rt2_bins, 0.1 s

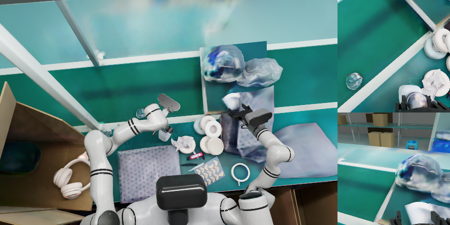R 421 -330 218, 78 21 -59, 25 -97 0, 64. L 376 13 169, 13 -11 -99, -64 -76 0, 41. Camera 59 18 1272, 33 -2 -94, -9 -100 -1

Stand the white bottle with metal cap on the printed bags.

0 128 128 128 128 128 128 0 121 140 127 128 128 128 255
